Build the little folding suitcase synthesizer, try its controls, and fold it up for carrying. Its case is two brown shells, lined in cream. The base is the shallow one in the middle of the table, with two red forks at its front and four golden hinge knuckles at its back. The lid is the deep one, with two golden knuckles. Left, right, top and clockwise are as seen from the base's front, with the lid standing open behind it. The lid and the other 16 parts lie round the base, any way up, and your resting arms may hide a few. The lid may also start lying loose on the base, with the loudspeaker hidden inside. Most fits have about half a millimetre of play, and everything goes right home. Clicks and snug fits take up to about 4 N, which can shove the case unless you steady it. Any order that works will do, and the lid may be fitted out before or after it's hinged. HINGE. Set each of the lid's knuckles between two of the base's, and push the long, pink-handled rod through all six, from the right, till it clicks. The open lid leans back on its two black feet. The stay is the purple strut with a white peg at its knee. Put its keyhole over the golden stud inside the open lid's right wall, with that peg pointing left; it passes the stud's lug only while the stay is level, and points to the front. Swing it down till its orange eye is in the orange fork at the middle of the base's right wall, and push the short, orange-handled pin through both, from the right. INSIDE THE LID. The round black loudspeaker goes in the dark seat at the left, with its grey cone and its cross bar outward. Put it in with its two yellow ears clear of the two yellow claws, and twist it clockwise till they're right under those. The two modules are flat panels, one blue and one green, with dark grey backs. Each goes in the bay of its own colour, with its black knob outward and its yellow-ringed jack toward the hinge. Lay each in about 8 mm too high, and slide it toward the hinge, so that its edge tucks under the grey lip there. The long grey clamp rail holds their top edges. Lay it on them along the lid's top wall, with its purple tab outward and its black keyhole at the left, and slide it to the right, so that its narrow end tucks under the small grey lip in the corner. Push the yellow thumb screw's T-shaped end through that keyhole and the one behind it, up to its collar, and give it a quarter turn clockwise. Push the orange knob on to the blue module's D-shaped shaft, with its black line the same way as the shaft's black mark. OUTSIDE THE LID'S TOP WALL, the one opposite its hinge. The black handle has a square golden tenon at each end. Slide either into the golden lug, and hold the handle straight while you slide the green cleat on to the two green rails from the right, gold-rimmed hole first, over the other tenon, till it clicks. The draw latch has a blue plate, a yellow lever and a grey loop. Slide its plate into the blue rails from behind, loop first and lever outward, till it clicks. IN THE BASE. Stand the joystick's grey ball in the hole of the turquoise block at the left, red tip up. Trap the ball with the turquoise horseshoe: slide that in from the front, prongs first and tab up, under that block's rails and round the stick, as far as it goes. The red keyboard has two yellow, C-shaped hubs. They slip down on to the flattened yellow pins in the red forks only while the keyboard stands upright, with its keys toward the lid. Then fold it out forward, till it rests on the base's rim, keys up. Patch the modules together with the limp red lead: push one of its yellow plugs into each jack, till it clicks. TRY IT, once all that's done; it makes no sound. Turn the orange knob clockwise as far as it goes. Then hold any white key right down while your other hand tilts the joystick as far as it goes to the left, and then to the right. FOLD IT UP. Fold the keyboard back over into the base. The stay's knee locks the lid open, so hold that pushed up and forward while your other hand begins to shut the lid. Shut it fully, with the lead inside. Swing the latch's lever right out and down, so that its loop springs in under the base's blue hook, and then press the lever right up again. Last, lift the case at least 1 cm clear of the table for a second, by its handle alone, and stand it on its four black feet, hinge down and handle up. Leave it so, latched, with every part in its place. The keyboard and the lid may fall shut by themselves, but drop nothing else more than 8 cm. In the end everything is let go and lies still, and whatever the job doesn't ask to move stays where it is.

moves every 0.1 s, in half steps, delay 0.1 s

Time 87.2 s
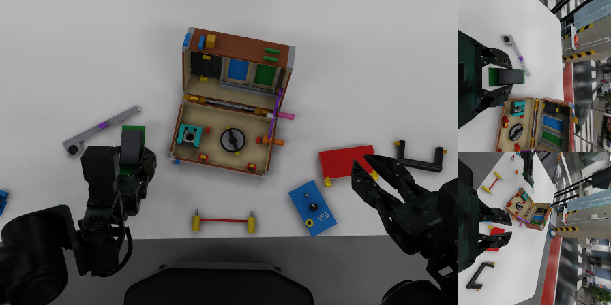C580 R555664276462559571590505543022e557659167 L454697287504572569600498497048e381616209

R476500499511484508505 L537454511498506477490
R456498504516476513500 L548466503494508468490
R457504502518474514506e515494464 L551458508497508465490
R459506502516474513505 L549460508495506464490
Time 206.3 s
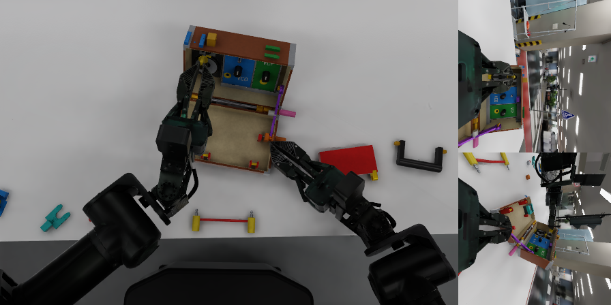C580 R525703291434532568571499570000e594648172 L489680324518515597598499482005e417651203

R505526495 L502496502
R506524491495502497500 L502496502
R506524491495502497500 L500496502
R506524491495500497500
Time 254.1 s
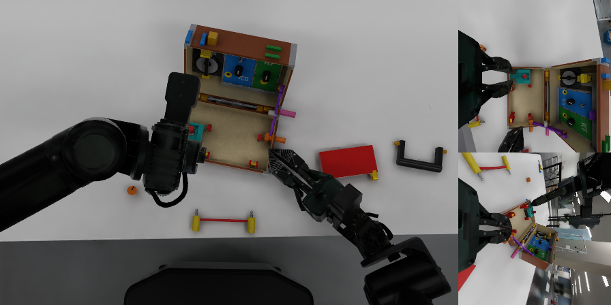C580 R524703287435531569572498569000e591649166 L481697285505597522598500481020e405619232

R502524488495498497500 L456472487506482471500
R502526488495498497500 L432498481504478470500
R502526488495500497500 L442504476504480470500
R502524488495500497500 L435506477505476473500
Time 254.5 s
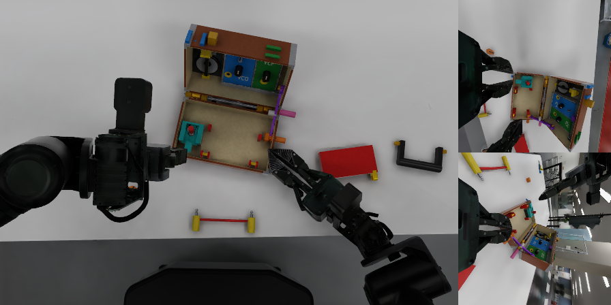C580 R524703287435531569572498569000e591649166 L472693283523593528597478494020e389616219

R502524488495500497500 L434508475507476475500
R502526488495500497500 L432508472509476475500
R502526488495500497500 L432510470511474476500
R502524488495500497500 L429512470512474480500
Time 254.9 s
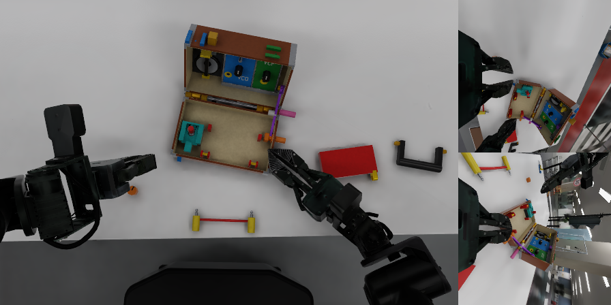C580 R524703287435531569572498569000e591649166 L460694280534585539592461507020e377612204

R502524488495500497500 L427514465511474484500
R502524488495500497500 L454512473506484491500
R502524488495500497500 L455514471507486495500
R502526488495500497500 L443506477516480491500
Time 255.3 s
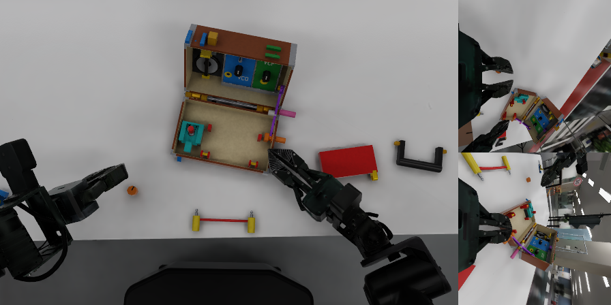C580 R524703287435531569572498569000e591649166 L449695276536577552585450516020e370603191

R502526488495500497500 L443516470511484494500
R502524488494500499500 L446518465510486500500
R502524488494500499500 L438510472516484501500
R502526488495500497500 L441516468514484501500
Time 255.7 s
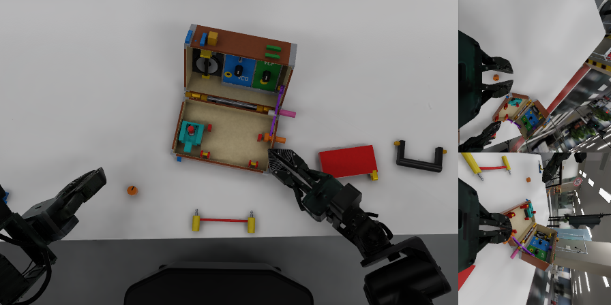C580 R524703287435531569572498569000e591649166 L436695273530567568581444520020e367598184

R502526488495500497500 L439518468515488507505
R502524488493500496500 L433516468516490511505
R502524488493500496500 L431518468516490511500
R502524488495500497500 L431518468515496515500
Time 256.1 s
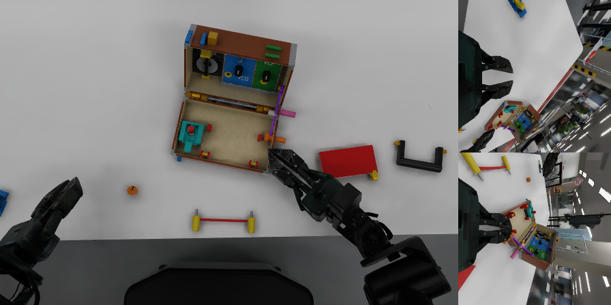C580 R524703287435531569572498569000e591649166 L425696269522559577582445518024e367597181

R502524488 L429518468515500519500
R504524489 L436516473513500517500
R502524488494500499500 L436516473512504521500
R502526488494500499500 L432514472513510525500
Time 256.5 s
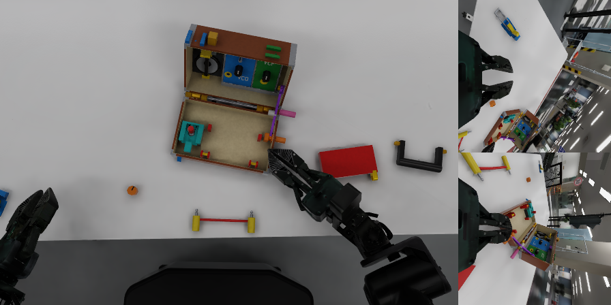C580 R524703287435531569572498569000e592649166 L412697264516551584588454512025e367597179

R504526489494500499500 L443514477508506520500
R504524489495500497500 L443514477508510522500
R502524490495500497500 L437508477509518526500
R502526490495500497500 L426514473506522530500
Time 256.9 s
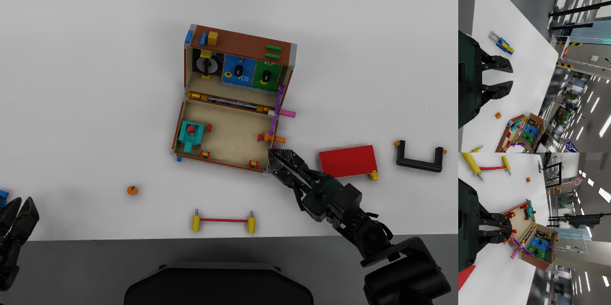C580 R524703287435531569572498569000e591649166 L401698260515546587594467501025e367597178

R502526488495500497500 L429510476504524529500
R504524489495500497500 L454508485500514518500
R504524491495500497500 L462506488499514514500
R502526490495500497500 L466506487499518514500
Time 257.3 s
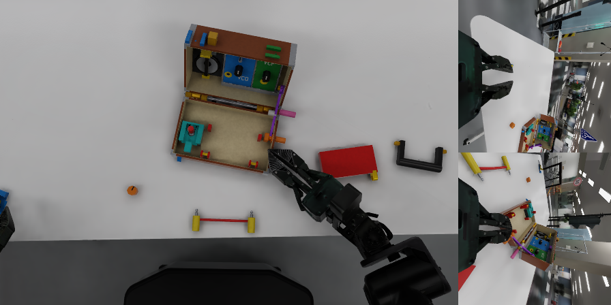C580 R524703287435531569572498569000e591649166 L391700257521546586597483486025e366595177

R502526488495500497500 L454506487498516518500
R502524488495500497500 L473504491500510512500
R502524490495500497500 L479502494500508508500
R502524490495500497500 L481502494498508508500
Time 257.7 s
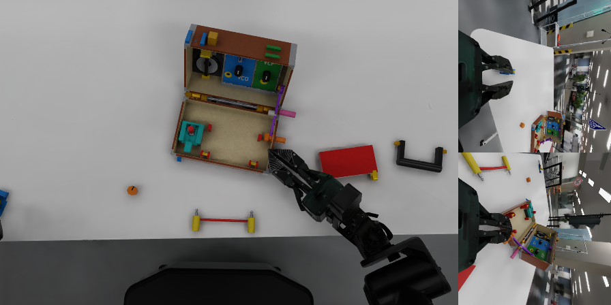C580 R524703287435531569572498569000e591649166 L385700254526549583597491475025e366593177

R502526488495500497500 L476502495498508510500
R502526488495500497500 L478502496498508508500
R502524490492500498500 L480500498500508508500
R502524490492500498500 L480502498500508508500
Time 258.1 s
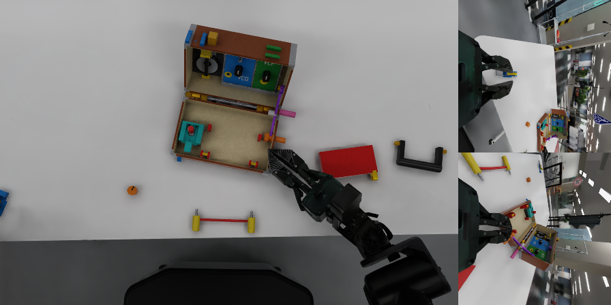C580 R524703287435531569572498569000e591649166 L382701253528551581595496470025e366592177

R504526489495500497500 L482500498501506506500
R504526489495500497500 L488500500
R502524488495500497500 L494498501
R502524488495500497500
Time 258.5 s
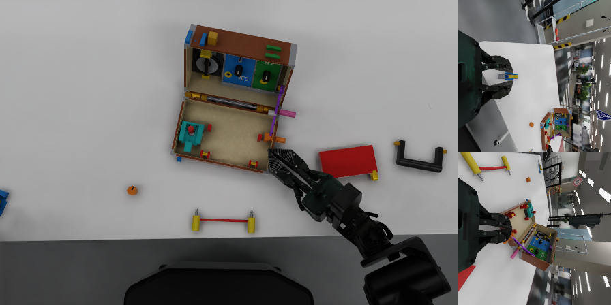C580 R524703287435531569572498569000e591649166 L380701253529551581594499467025e366593177

R504526489495500497500
R504526489495500497500
R502524488495500497500
R502524488495500497500
R504526489495500497500
R504526489495500497500
R502524488495500497500 L505510515
R502524488495500497500 L509516526
R504524489495500497500 L512516531
R504524489495500497500 L509514526
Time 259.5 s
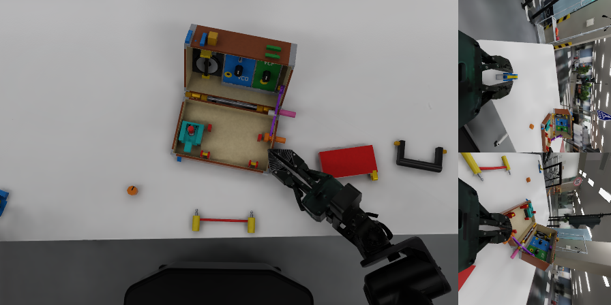C580 R524703287435531569572498569000e591649166 L381703256529552581594499467025e366594178

R502526488495500497500 L508512520
R502526488495500497500 L507510516
R504524489495500497500 L505508515
R504524489495500497500 L505508515
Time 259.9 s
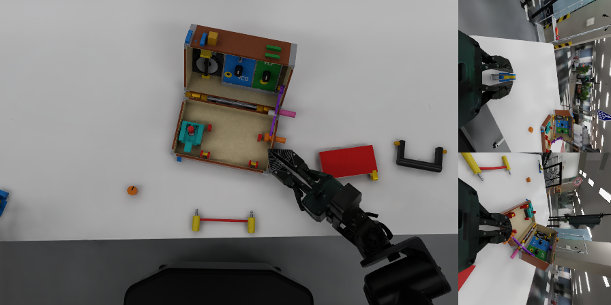C580 R524703287435531569572498569000e591649166 L382705260529552581594499467025e367597178

R502524488495500497500 L507508514
R502524488495500497500 L507510514
R504526489495500497500 L504506509
R504524489495500497500 L503502505500500500475
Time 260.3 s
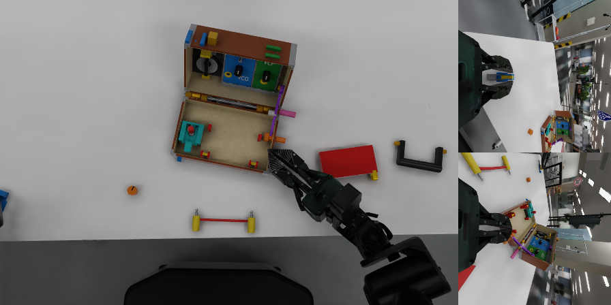C580 R524703287435531569572498569000e591649166 L383706262529551581594499467025e367598179

R502524488494500499500 L502502502498500502475
R502524488494500499500 L502502502500500500483
R504526491495500497500 L502500500500500500491
R504526491495500497500 L502502498500500500491
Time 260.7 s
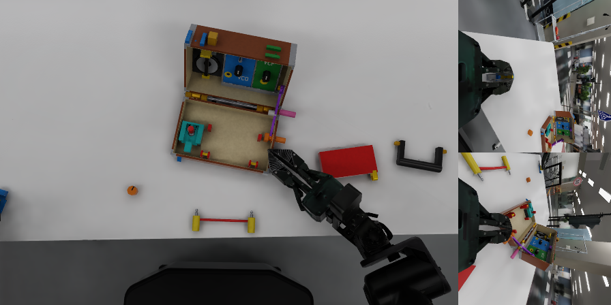C580 R524703287435531569572498569000e591649166 L383706262529552581594499467009e367598179

R502524488495500497500 L502502498498500500491
R502524488493500496500
R504524491493500496500
R504524489495500497500
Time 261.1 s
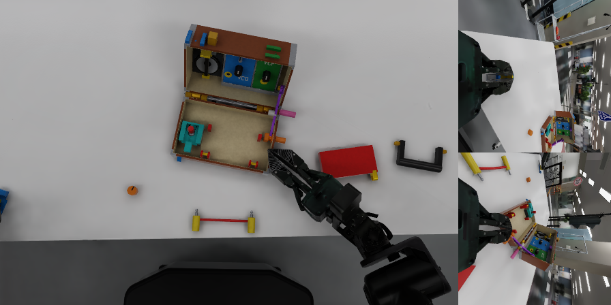C580 R524703287435531569572498569000e591649166 L383707262529552580594499467009e367598179

R504526489
R504524489
R502524490494500499500
R502524490494500499500
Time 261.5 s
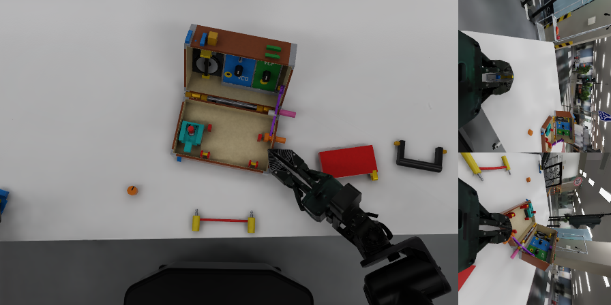C580 R524703287435531569572498569000e592649166 L383707262529552580594499467009e367598179

R504526489495500497500
R504526489495500497500
R502524490495498497500
R504498493496498497500 L500468500
R505470497498500500500 L500436500
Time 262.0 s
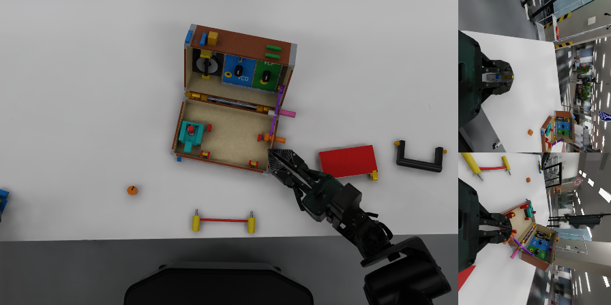C580 R524703286434532568572498570000e593648165 L384705261529553580594498467009e367594178

R513438488 L515412519500500502491
R520416482 L538410536498500502491
R510460502 L552424547500498500491
R493510527498500498500 L553444549500498500491
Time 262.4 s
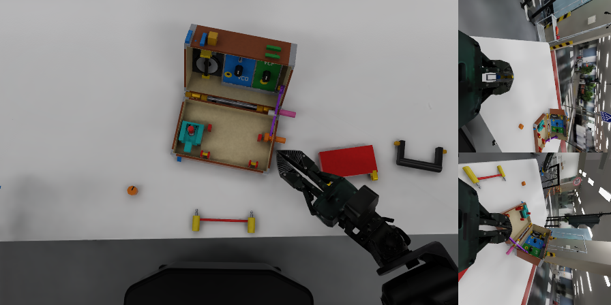C580 R527693285435532569572499569000e597645163 L387691265528555579595499467009e366582177

R484534538 L556456546498500500491
R489520524496500499500 L532468535
R496520509 L534472535500500500491
R498526502 L541476539496498501491
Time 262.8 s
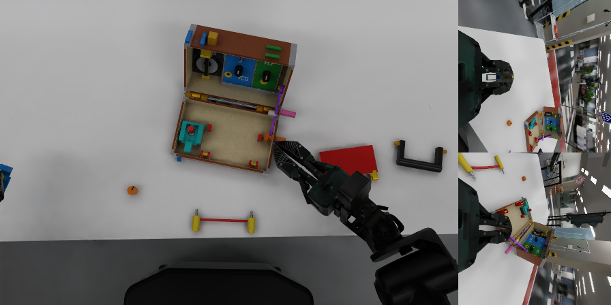C580 R526697290436534568573499569000e595647168 L396685273526558577595499469009e366577177

R496534499 L557462552500498500491
R496522499 L536472536
R498516500 L540476534500500498491
R498518502 L545482541496498501491
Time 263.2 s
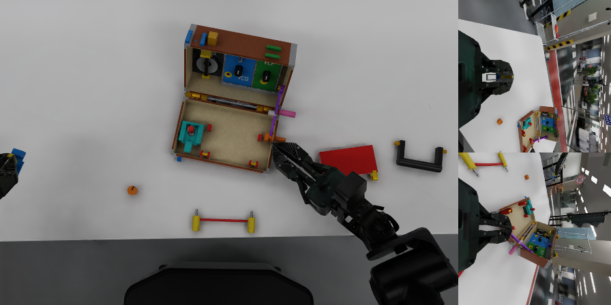C580 R526702290436535568573500569000e593648168 L404680279525559577595499470009e366577177

R496524499 L561470555
R496516499 L541474539500500498491
R496516497 L540480536
R498522498 L546482544498498502491
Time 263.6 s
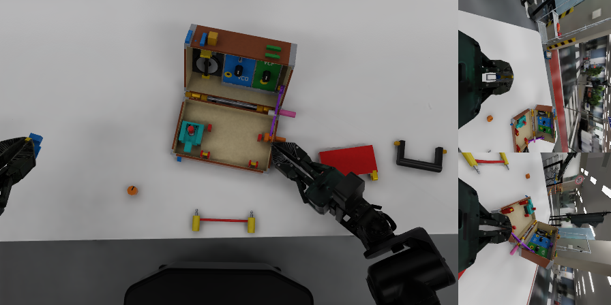C580 R526703291435533569573499569000e592649169 L412677287524562575596499471009e366582180

R499528496 L561476553498498500491
R499528494 L541476539
R500526490 L539480538500500500491
R502526490 L544486543
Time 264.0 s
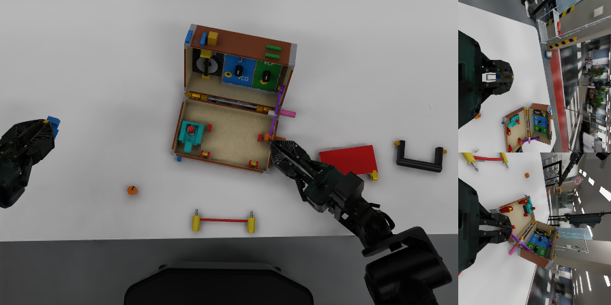C580 R525703291435532569573499569000e591649170 L421676294522565573596499472009e367590185

R502526490 L560474557500498500491
R502526490 L533480537
R502526490 L537480540500500498491
R502526488 L540486547496498501491
